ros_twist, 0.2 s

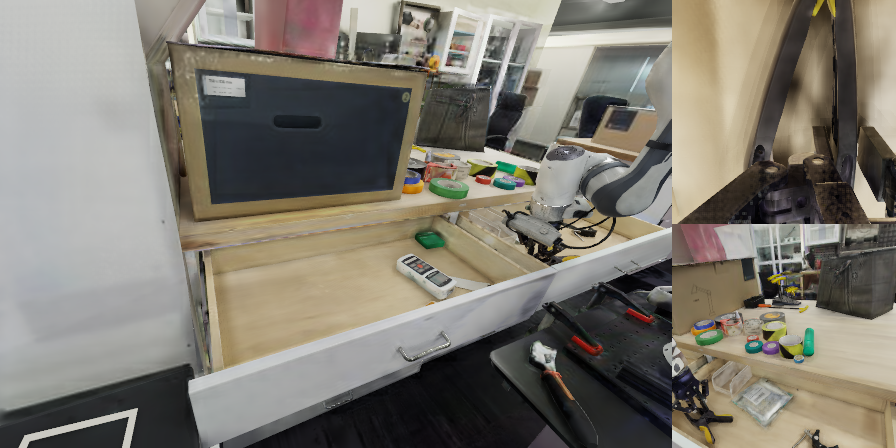R 393 -185 -133, 0 -31 -95, 100 3 0, 18. Camera 32 710 309, 77 -42 -47, -43 -90 9

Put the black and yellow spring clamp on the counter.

twist: {linear: {x: 0.000, y: 0.000, z: 0.000}, angular: {x: 0.00, y: -0.01, z: -0.02}}
gripper: {position: 0.000}
